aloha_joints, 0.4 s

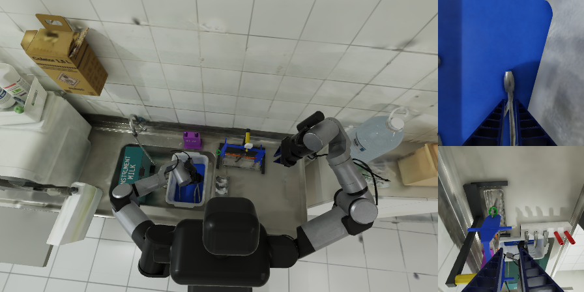R joints -102 -87 60 -91 -123 99 45, 355 -236 425, 1 23 -97, -100 9 1, 24. L joints -49 56 -61 -107 65 67 23, 325 140 35, 8 -20 -98, 11 -97 21, 17. Camera 53 12 1326, 37 0 -93, 2 -100 1
[-0.862, 0.983, -1.063, -1.864, 1.132, 1.176, 0.401, 0.16, -1.774, -1.511, 1.050, -1.585, -2.151, 1.736, 0.784, 0.23]

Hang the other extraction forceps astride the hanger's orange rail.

[-0.863, 0.977, -1.064, -1.857, 1.129, 1.177, 0.404, 0.16, -1.774, -1.511, 1.050, -1.585, -2.151, 1.736, 0.784, 0.23]
